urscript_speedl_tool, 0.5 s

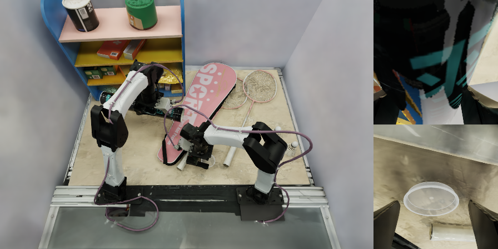R 94 935 335, 0 100 0, 26 0 96, 85. L -206 800 536, -9 100 0, -26 -2 -97, 66. Camera 954, 0 87 49, 100 0 0

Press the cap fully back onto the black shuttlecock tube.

speedl(in_tool([0.000, 0.001, 0.000, 0.00, 0.00, 0.00]), a=5) # right
rq_move(0) # right
speedl(in_tool([0.000, 0.000, 0.000, 0.00, 0.00, 0.00]), a=5) # left
rq_move(180) # left
